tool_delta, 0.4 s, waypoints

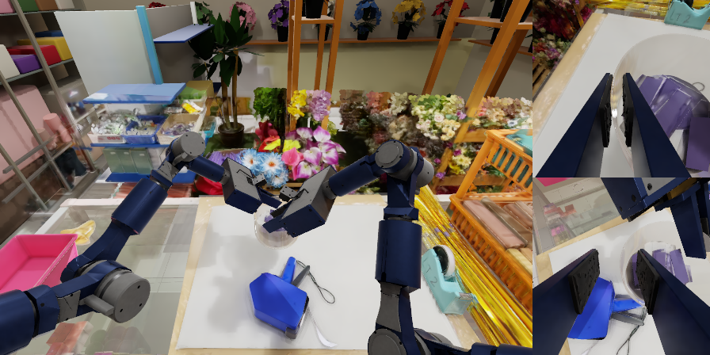R 10 438 432, -62 74 27, 43 4 90, 36. L 18 487 557, 74 65 19, 24 0 -97, 8. Base. Camera 659, -1 58 81, 100 2 0

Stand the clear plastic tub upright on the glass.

R503499490500500500501 L500500500500500500492 B500500500
